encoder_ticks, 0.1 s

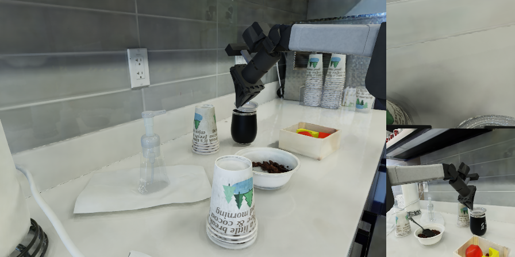R joints -4 134 139 -48 -1 -1, 592 -41 142, 74 -3 -67, -5 -100 0, 6. Camera 72 540 315, 76 -57 -31, -61 -79 -3
1999,3568,3632,1507,2032,2037,6

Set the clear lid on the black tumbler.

1999,3568,3632,1507,2032,2037,27
